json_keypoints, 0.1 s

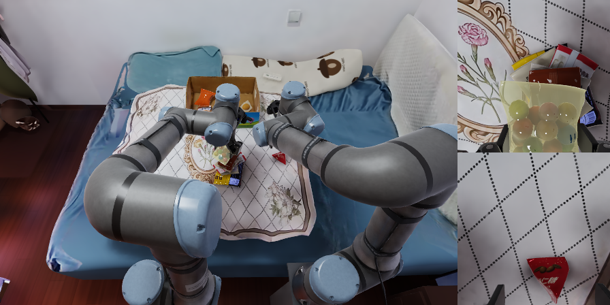R 543 -201 81, 1 -1 -100, 31 -95 1, 88. L 481 39 121, -3 7 -100, -54 -84 -4, 69. Camera -102 20 988, 56 0 -83, -2 -100 -1
{"right": {"points": [542.1, -200.3, 200.6, 526.6, -150.1, 80.1, 560.1, -252.3, 81.2]}, "left": {"points": [484.4, 31.2, 241.1, 456.8, 1.8, 119.7, 504.7, 76.4, 123.2]}}

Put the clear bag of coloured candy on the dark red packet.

{"right": {"points": [541.9, -200.3, 200.4, 526.4, -150.2, 79.8, 560.0, -252.3, 81.0]}, "left": {"points": [485.8, 10.0, 221.6, 459.9, -22.7, 100.7, 498.6, 56.8, 103.2]}}
